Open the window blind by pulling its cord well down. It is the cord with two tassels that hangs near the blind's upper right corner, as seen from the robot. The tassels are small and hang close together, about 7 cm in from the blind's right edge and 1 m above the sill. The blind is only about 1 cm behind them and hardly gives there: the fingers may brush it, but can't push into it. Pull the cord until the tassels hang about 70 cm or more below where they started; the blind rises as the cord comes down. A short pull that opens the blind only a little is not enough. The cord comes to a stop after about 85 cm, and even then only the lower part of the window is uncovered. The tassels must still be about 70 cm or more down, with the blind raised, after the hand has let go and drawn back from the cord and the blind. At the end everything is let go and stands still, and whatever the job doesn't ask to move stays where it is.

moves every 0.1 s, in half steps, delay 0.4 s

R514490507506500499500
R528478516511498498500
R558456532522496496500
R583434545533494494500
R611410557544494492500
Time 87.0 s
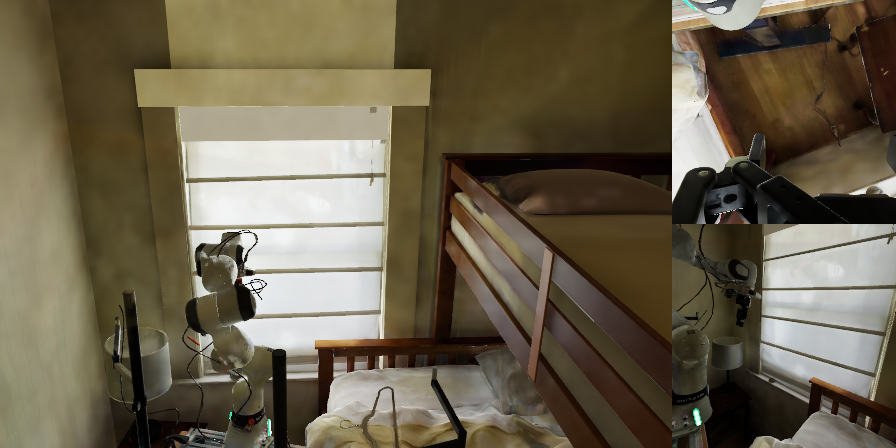C519 R401768736501598479406508534088e414700630

R628396564551492489500
R636388567556492490494
R638386568557490488494
R639388569555490487494
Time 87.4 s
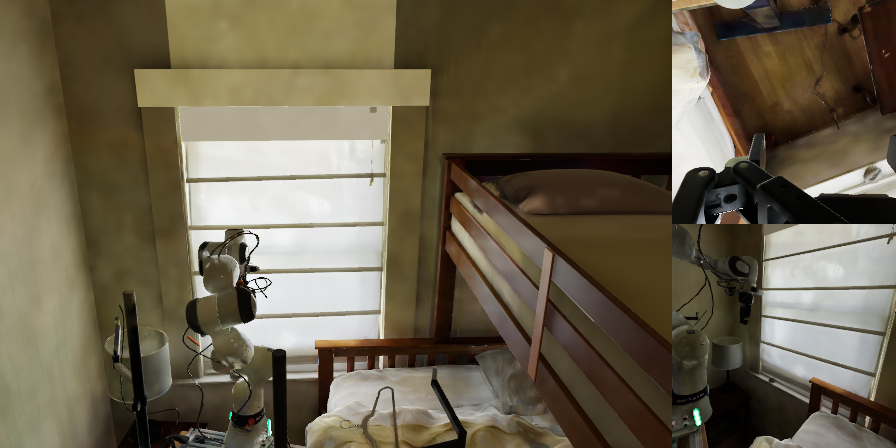C519 R410762742503600491406506534088e414702628

R639390569553490486500
R639390569553490486500
R639390569553492486500
R641390567553492486500
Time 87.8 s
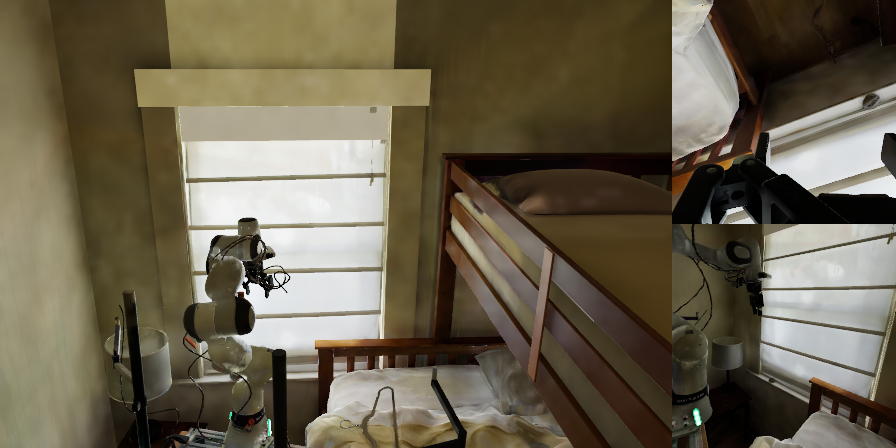C519 R429746753507598520405500532082e414705623

R639390566552492485500
R639390566552490485495
R638390571551490486495
R638390575551490486495
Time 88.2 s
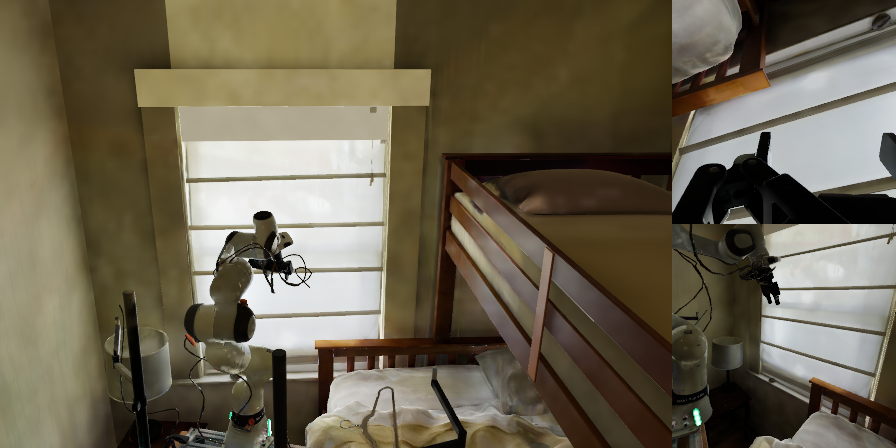C519 R449730764510588547404496528080e415707621

R634392580550490488500
R629392584550490488500
R627390587551488489500
R629388588551488489500
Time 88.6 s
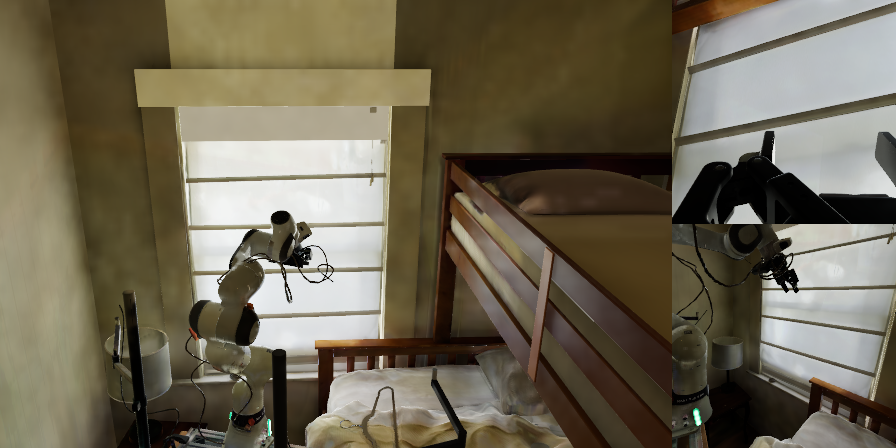C519 R470714772514571570403495524075e420706622

R630386587551488489500
R631386588551490489494
R631384588552490487494
R631382588552490487494
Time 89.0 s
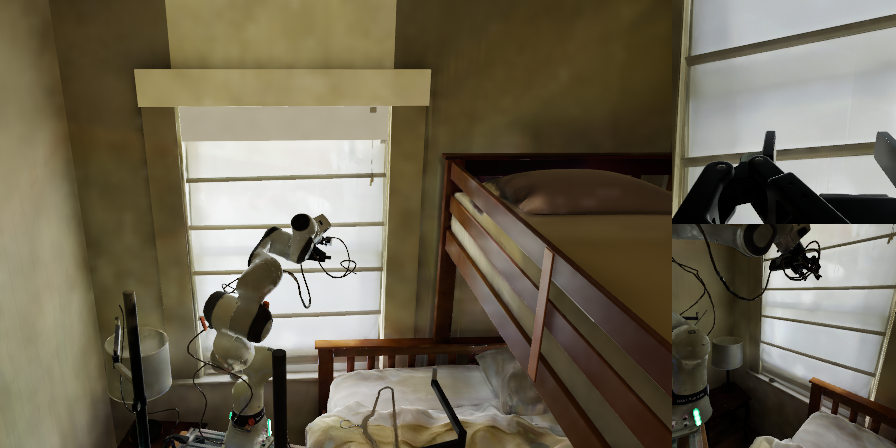C519 R487701781515552584402495520074e430703626

R631382585552490487500
R632380583552490487500
R631378581555490487500
R622384574552488487500
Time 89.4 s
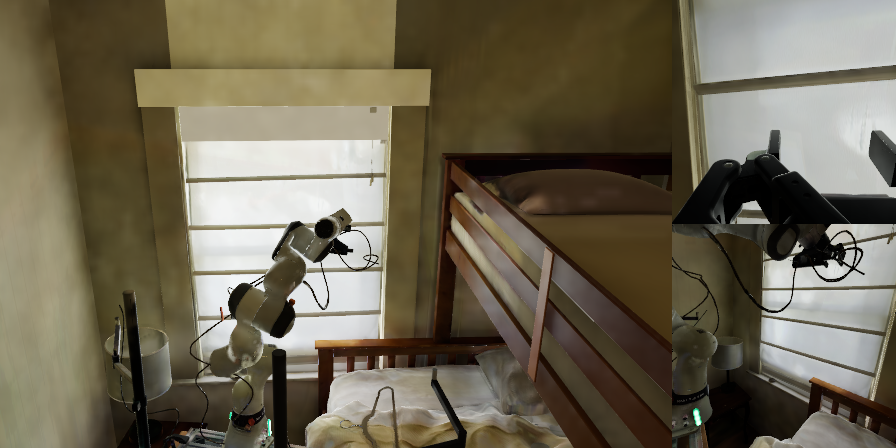C519 R509683794513523596401495514068e450703635

R614394566550488491500
R599412554543490491500
R586424544537492492500
R565442533529494493500
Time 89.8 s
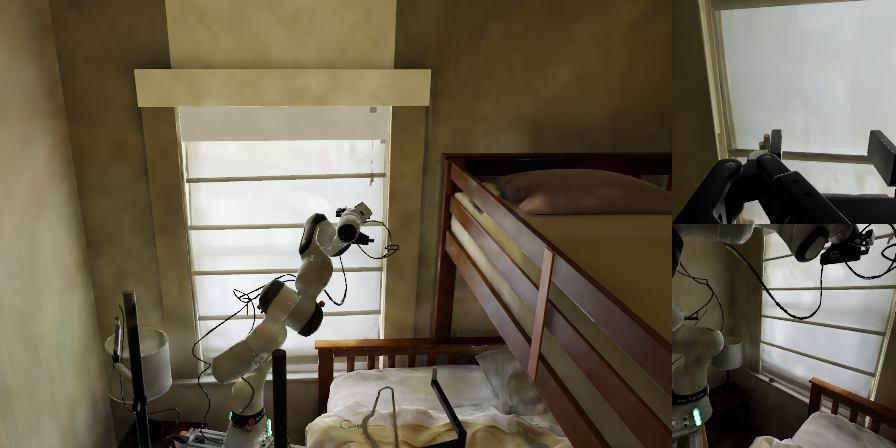C519 R527667805511498599401498511066e471709648

R547454523522496493500
R530468513513498495500
R517478507507498493500
R509484504505500493500
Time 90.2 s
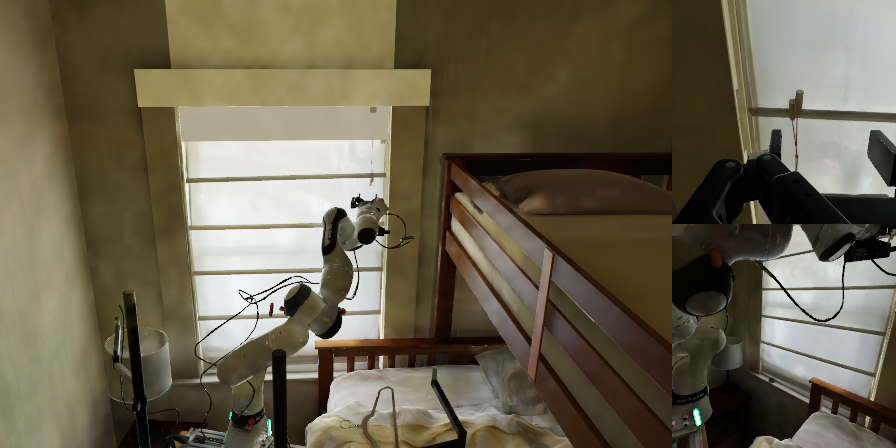C519 R539658812506480598400498506066e485719661

R505488506503500492500
R503490507502500494500
R503492507502498494500
R503494507502498494500
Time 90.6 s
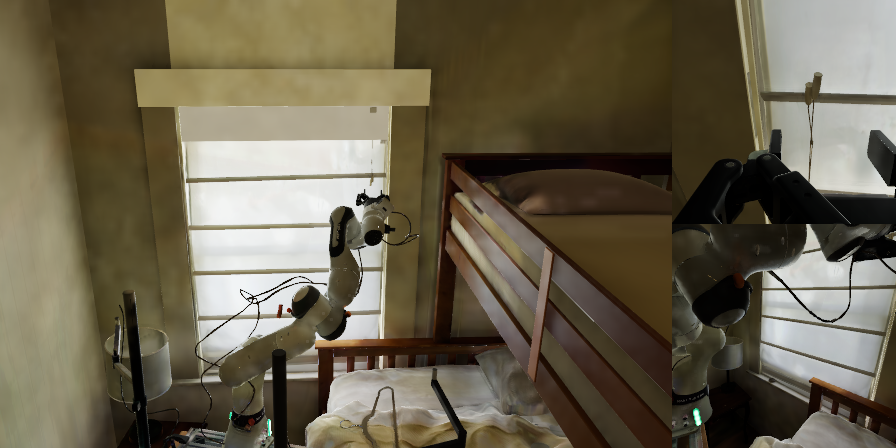C519 R543655813506475597400497505066e489722665

R502498504
hold
hold
hold
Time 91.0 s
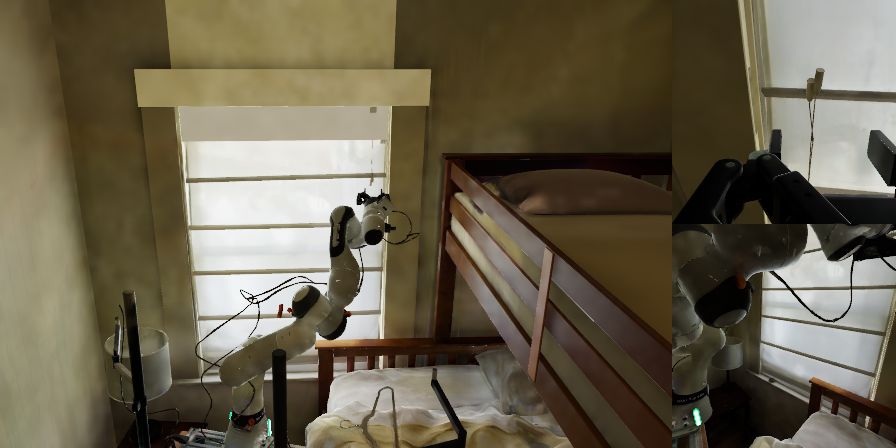C519 R543654813506474597400499506066e489723666

hold
R496498499
R496498499
hold
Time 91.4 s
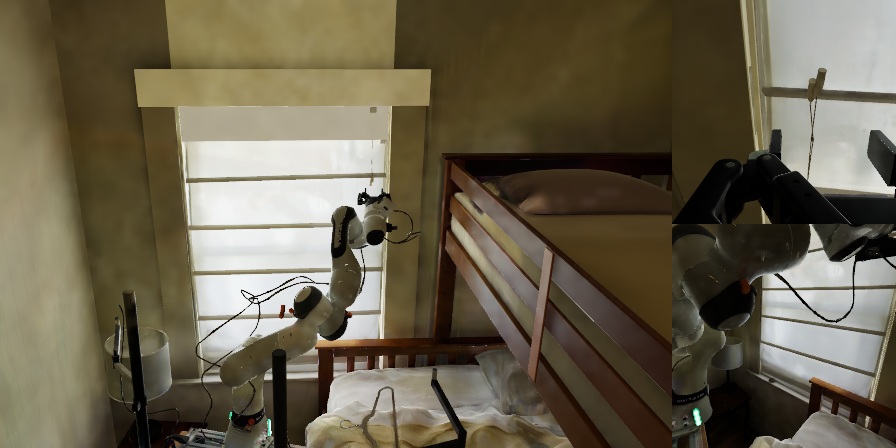C519 R544654814505474596400500505066e490724667

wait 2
R497496515500500500492
R496494534500500500492
R496490565500502500489
R501488593497502501494
R506486608497504501490
R509478611498504499494
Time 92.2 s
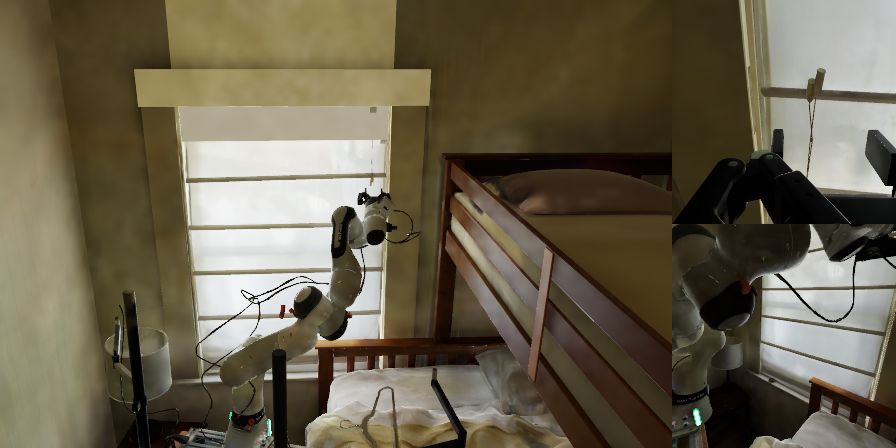C519 R543654815504474596400501504058e490724670

R513472594500504500492
R516470576
R520472552
R521474536
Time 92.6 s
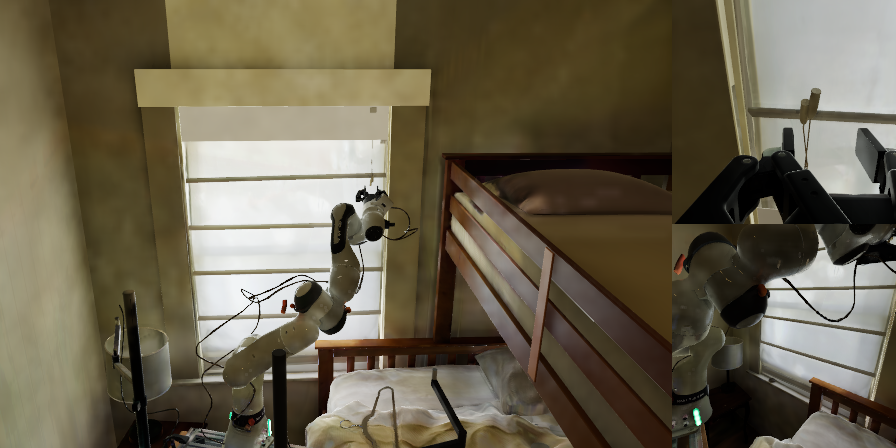C519 R541654829503475597400501503046e489724681

R520478521
R516480511
R513484502
R511486498
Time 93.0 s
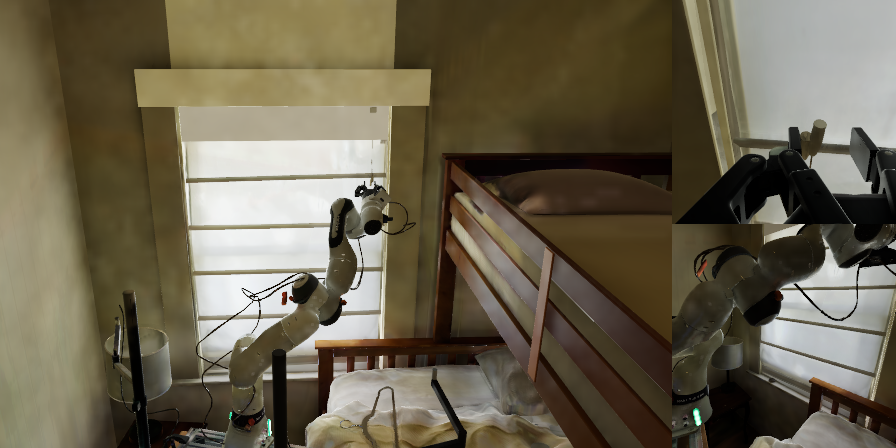C519 R541653840502474597400501503042e485724695

R509488497
R508490496
R507490497
R504492498
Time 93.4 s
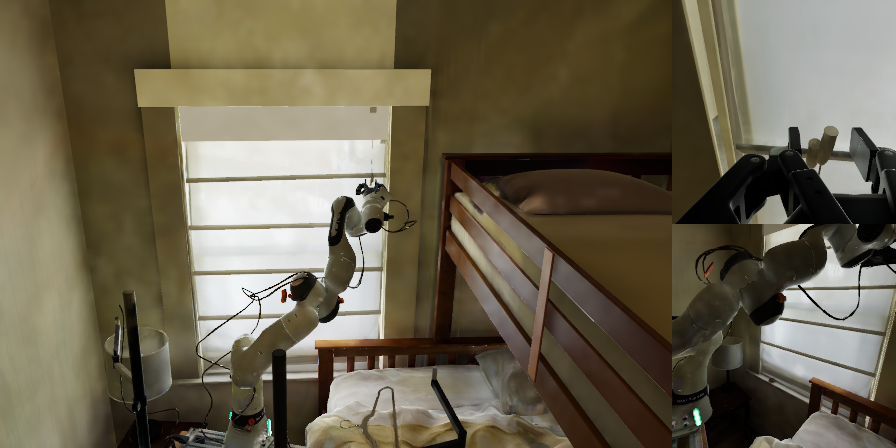C519 R542652842503474596400501503042e484724700

R501494498
hold
hold
hold
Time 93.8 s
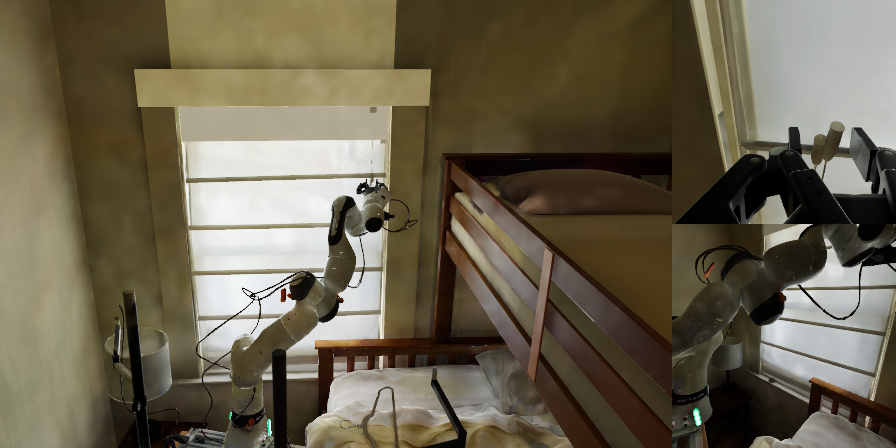C519 R543651842504474597400501504042e483724700

hold
hold
hold
R500502500500500500460
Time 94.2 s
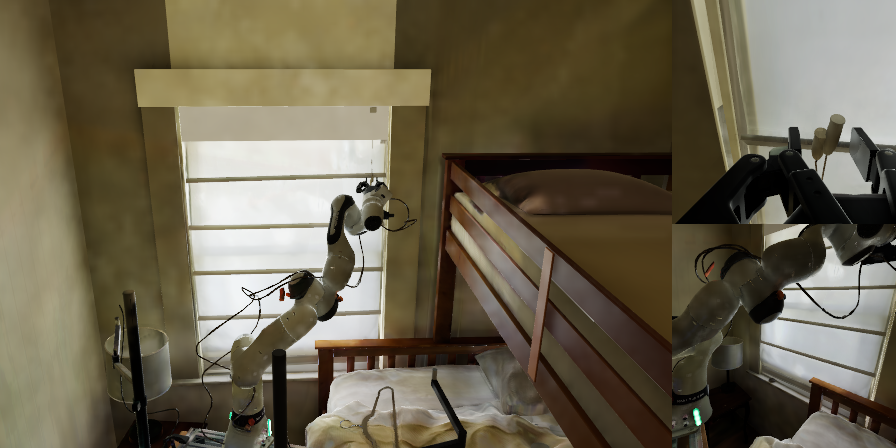C519 R543650842505475597400500505042e482723700

R500502500500500500460
R500502500500500500461
R500502500500500500471
R500502500500500500481
R500502500500500500483
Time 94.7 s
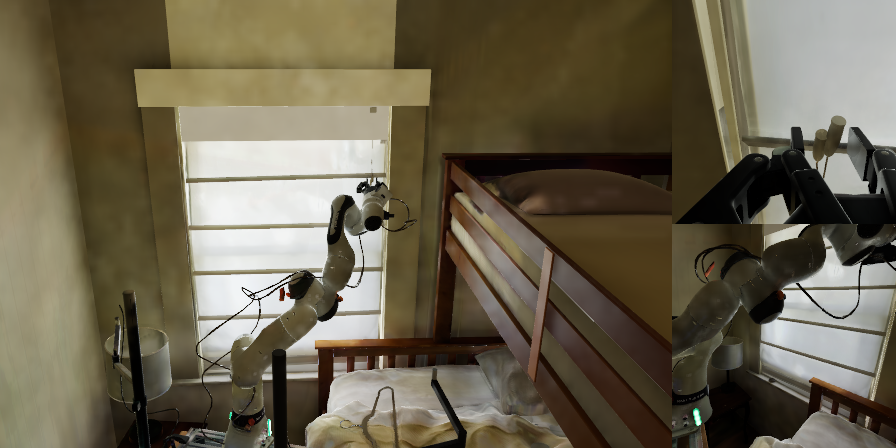C519 R543650842505475597400500505029e482723700

R500502500500500500483
R500502500500500500483
hold
hold
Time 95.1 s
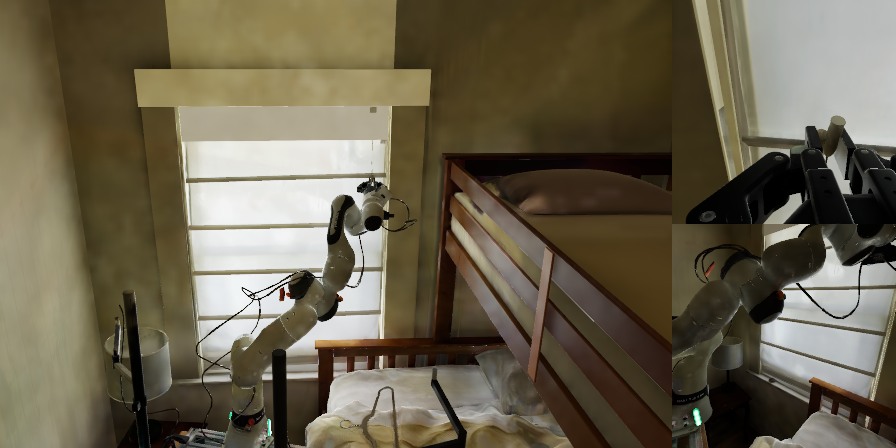C519 R543650842505475597400500505017e483723699

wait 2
R500514493
R501528484497500501490
R501560474493500500490
R501588467490500500490
R501624467486500500490
R499650470483500500490
R495674479480500501490
R491688484478500500490
R489694488478500500490
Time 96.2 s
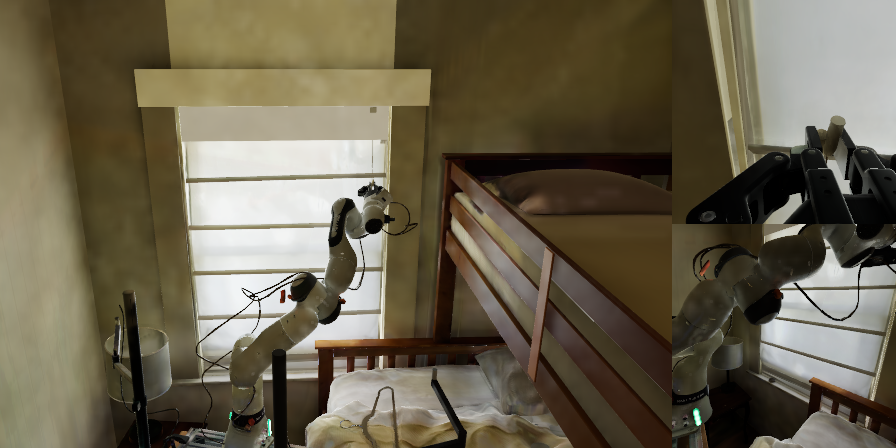C519 R544658838505479598400501505017e486724692

R489698488478500500490
R492700490478500500490
R495702489477500499490
R495700489477500499490
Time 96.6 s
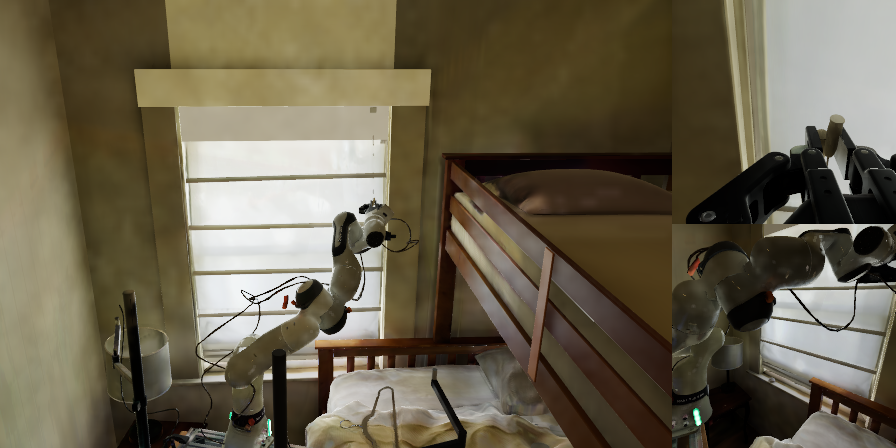C519 R545681836505490599400500505017e491727681

R495700489477502499490
R496698488478502497490
R498696489478502497490
R499696487478500497490
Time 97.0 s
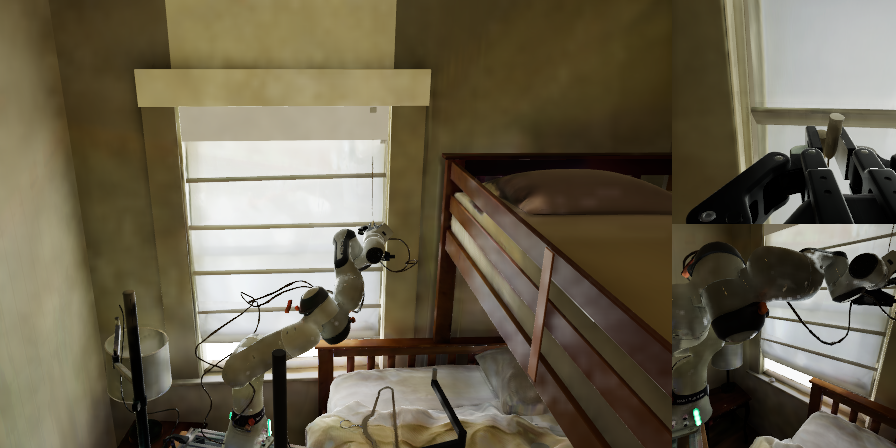C519 R545709836504502600400499504017e494731674

R501694488478500497490
R502694487480502498490
R501692488480502498490
R501692491480502498490
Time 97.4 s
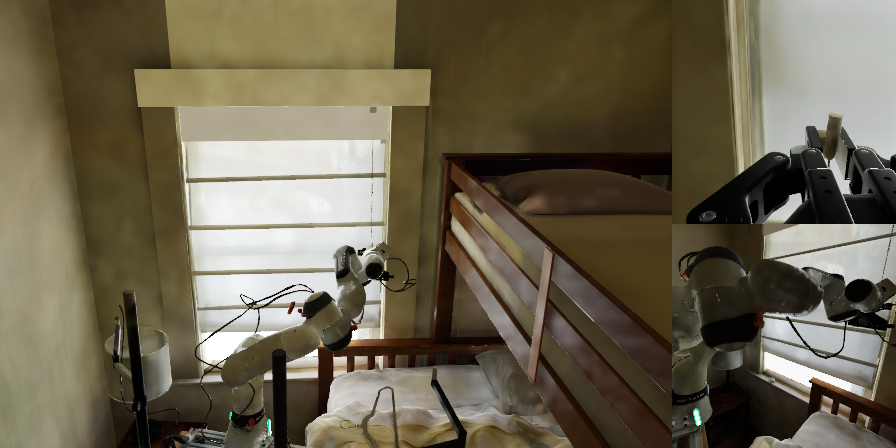C519 R544736835504515599400499504017e496734671

R502692494480502498490
R503692495480502498490
R505690496480502498490
R507690497478502497490
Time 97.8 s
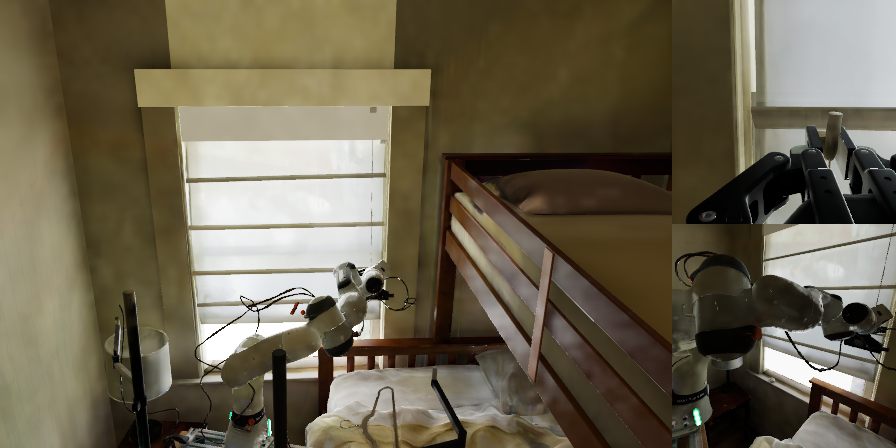C519 R544763834504527596400499504017e498738671

R507690497479502495490
R509690504479502495490
R513688513481502496490
R516676523482502495490
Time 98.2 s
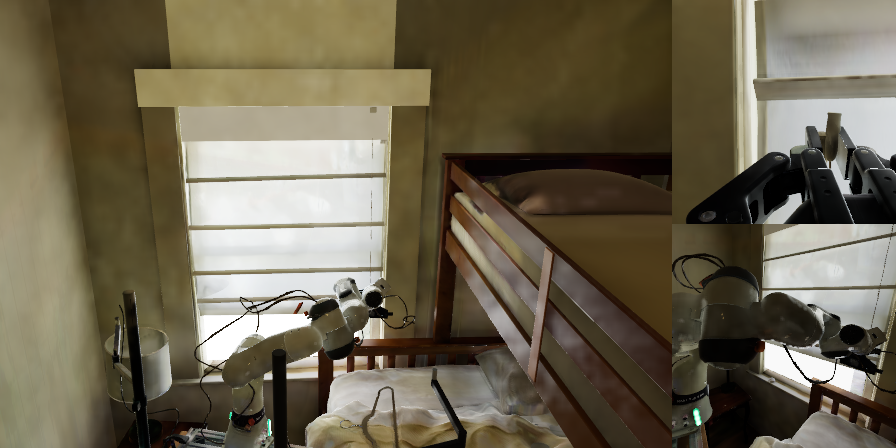C519 R544790833503538592400498504017e500743675

R517662531485502494490
R519636532490502493490
R520616531495502494490
R521586522499502494490
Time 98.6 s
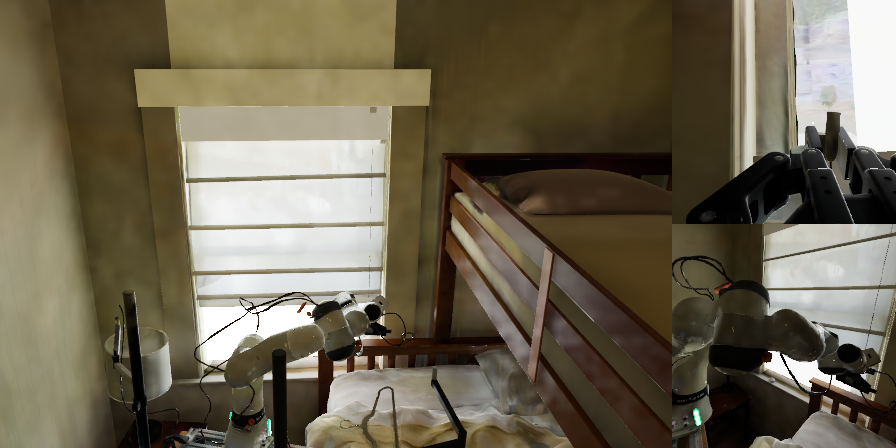C519 R543816832502549587400498504017e501749681

R523566516502502494490
R523544509503502492490
R523530506503502492490
R520520502502502494490
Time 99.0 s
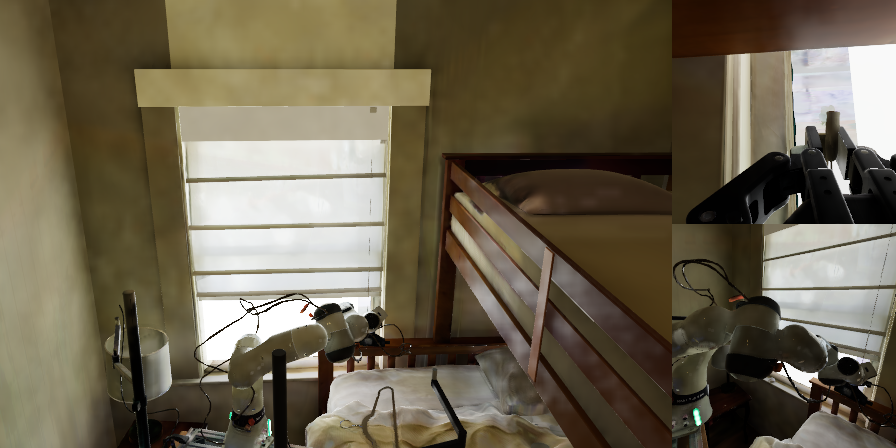C519 R542833836502554584400498503017e501755689

R519516504502502494490
R518514502502502494490
R518514502502502494490
R515514503502502494490
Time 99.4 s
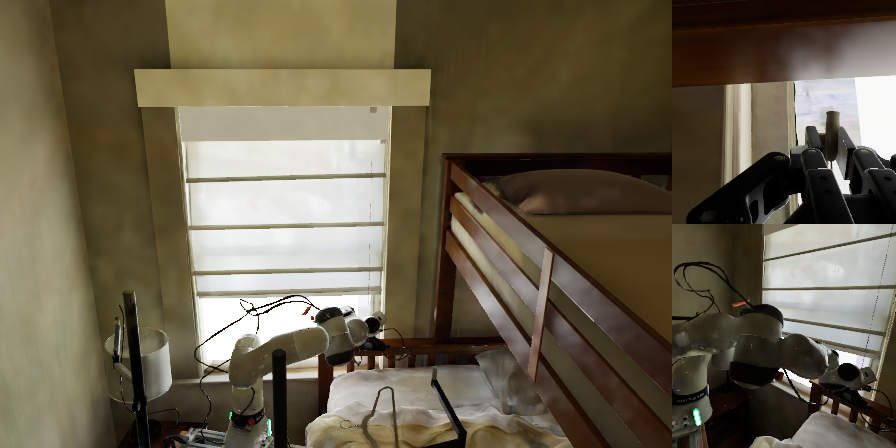C519 R543837837502554584400498503017e502759690

R511512502
R506508502
hold
hold
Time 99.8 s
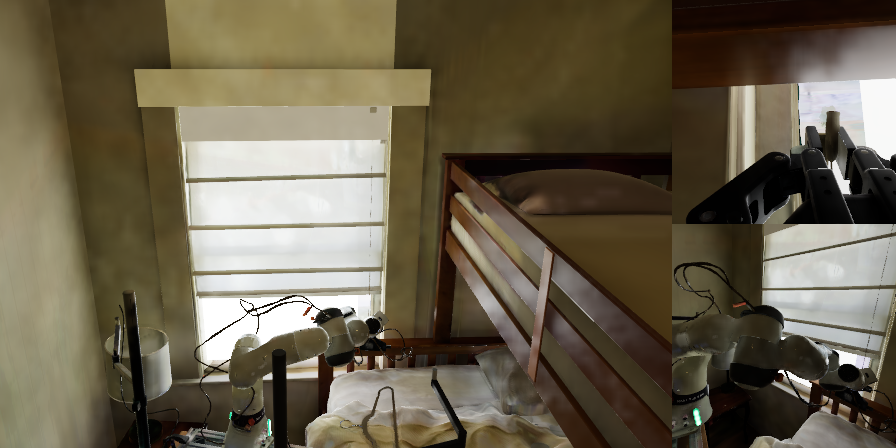C519 R544837837502554584400499504017e502760691

R501496498
R501496498
R499496497
R498496499
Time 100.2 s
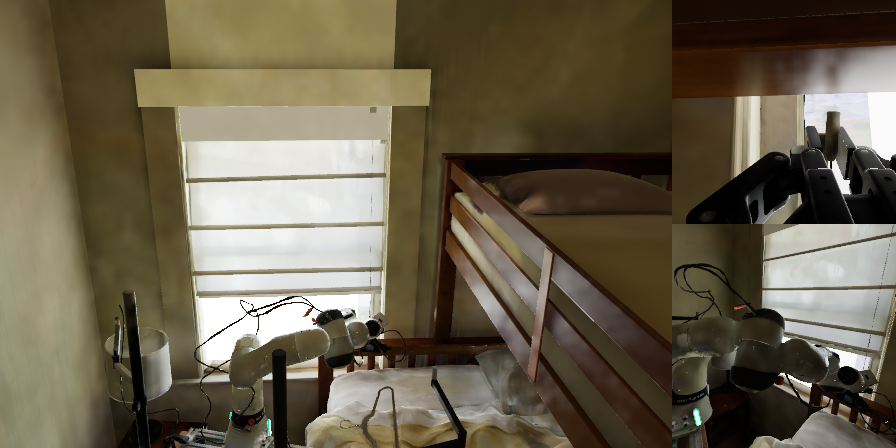C519 R545839838504553585400500504017e502762691

R498496499
R498496499
R498496499
R498496499
R498496499498500499525
R498496499498500499525
R498496499500500500525
R498494499499502502516
R498492499501502503507
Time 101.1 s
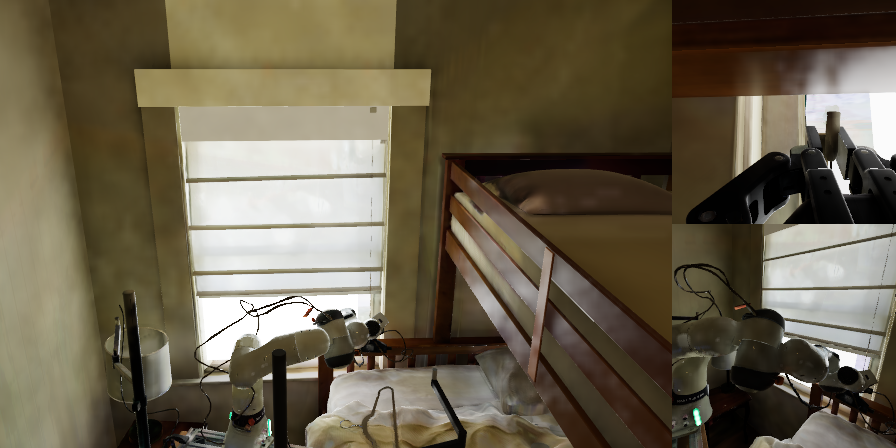C519 R545839838504553585400501504017e502762691

R498494499
R498496499
hold
hold
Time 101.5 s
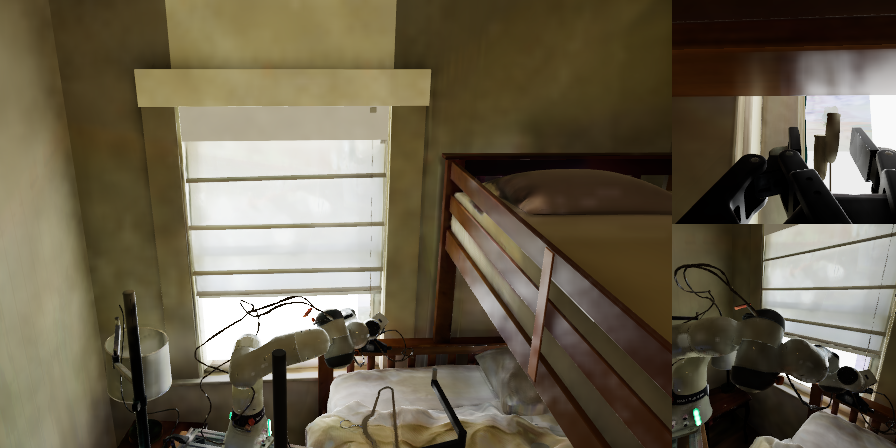C519 R545839838504553585400502504042e502762692

hold
hold
hold
R500490483499500502510
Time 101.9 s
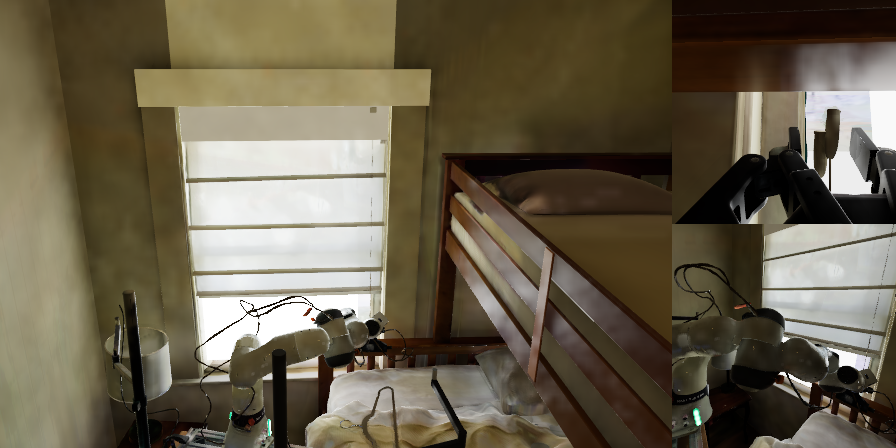C519 R545838838504553585400502504042e502762692

R498480467499500502510
R498460433500500500525
R494442406500498500518
R489426386500498500533
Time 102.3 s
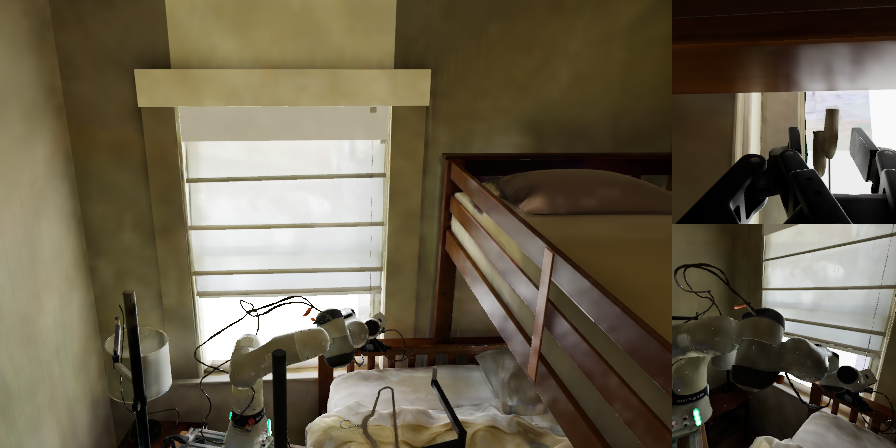C519 R545838838504553585400501505045e502761690

R484418375500496500524
R478424383500496500516
R474432397500494500507
R472448425500494500500
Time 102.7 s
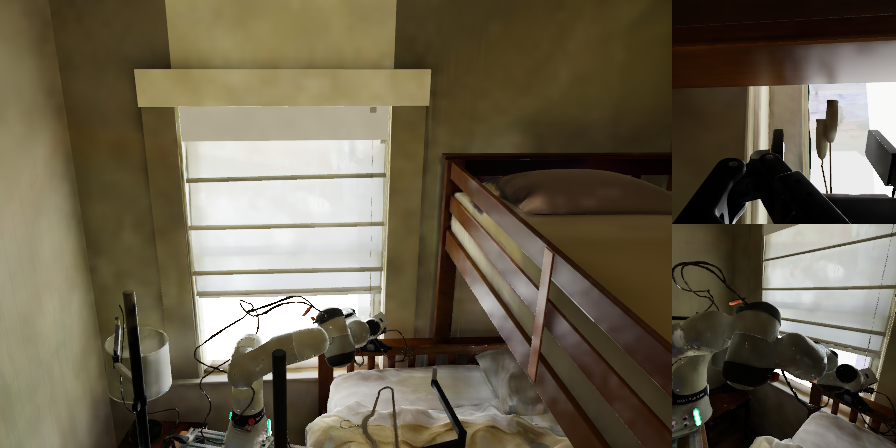C519 R546833828506553585400501506073e502755682

R473460447500494500500
R477474474500494500500
R481482492500492500500
R486486503500494500500
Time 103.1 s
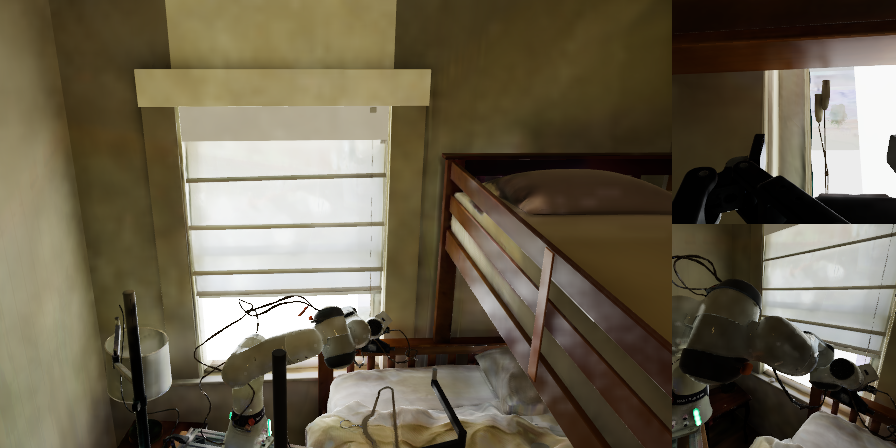C519 R546823811507553585400501507088e501747667

R491486506500494500500
R494486505501494498500
R495486507501494498500
R495488504501494498500
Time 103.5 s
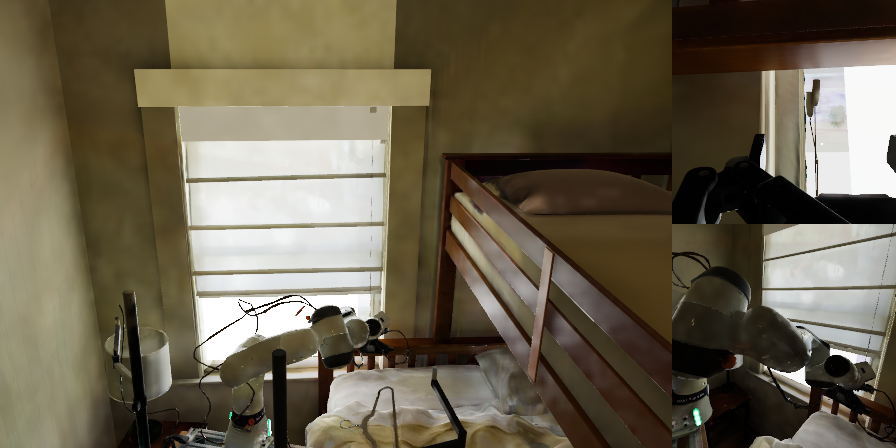C519 R544821807506554584400500507088e500743662

R498492503
R502496501
hold
hold
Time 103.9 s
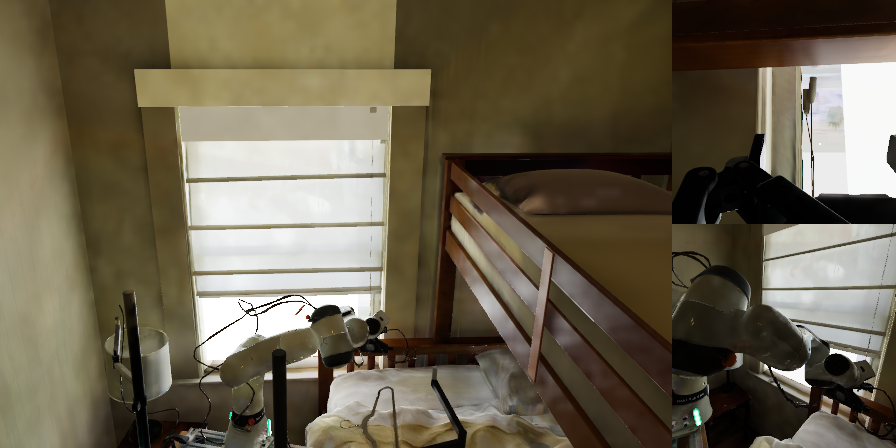C519 R543820808505554584400501505088e500743662

hold
R502500504
R502500504
R502500504
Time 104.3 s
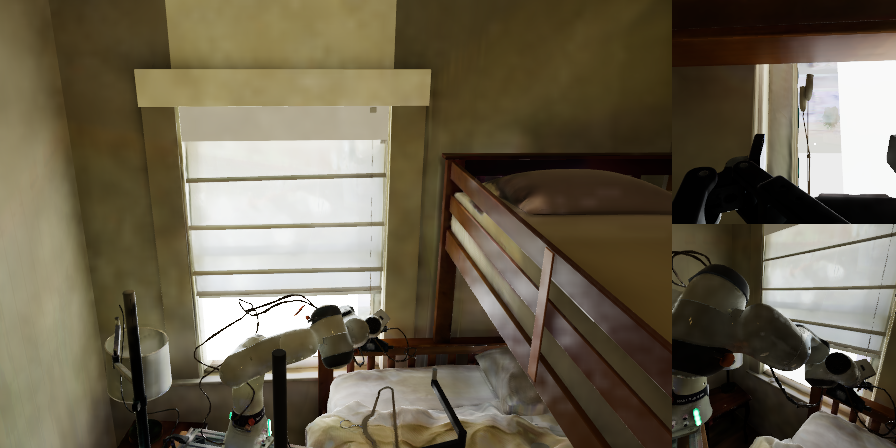C519 R543820807504554584400501504088e500743662

hold
hold
R499502504
R499502504
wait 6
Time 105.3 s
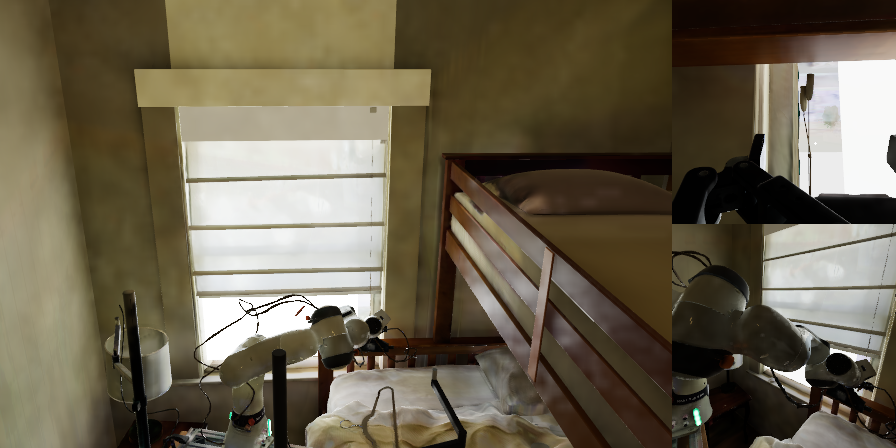C519 R543820808504553584400501504088e500743662

hold
hold
hold
hold
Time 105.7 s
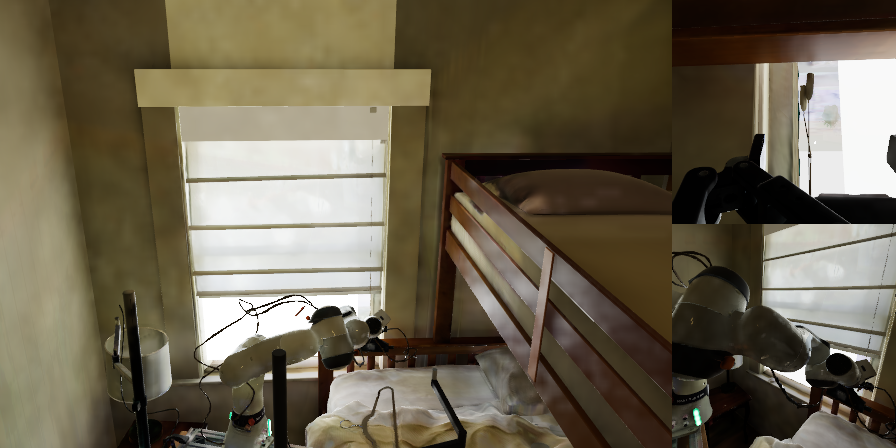C519 R543820808504553585400501504088e500743662

hold
hold
hold
hold
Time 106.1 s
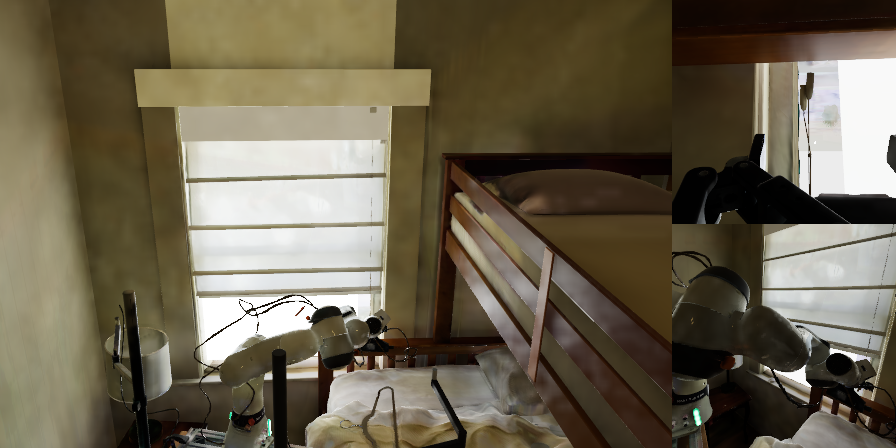C519 R543820808504553585400501504088e500743662

hold
hold
hold
hold
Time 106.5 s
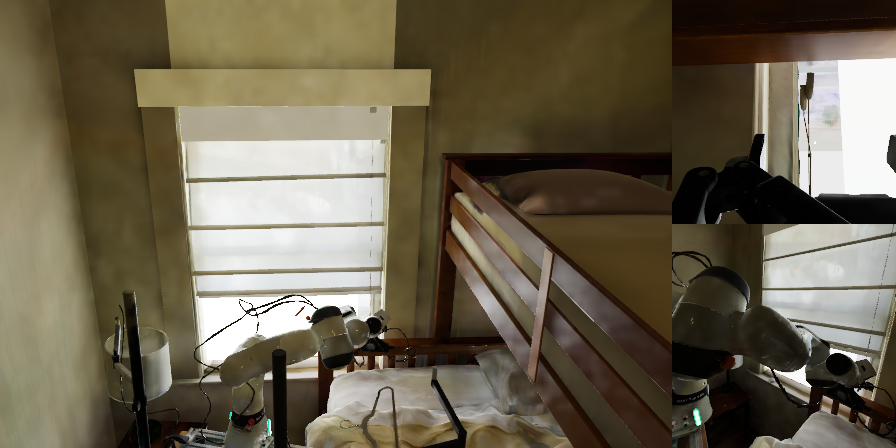C519 R543820808504553585400501504088e500743662

done
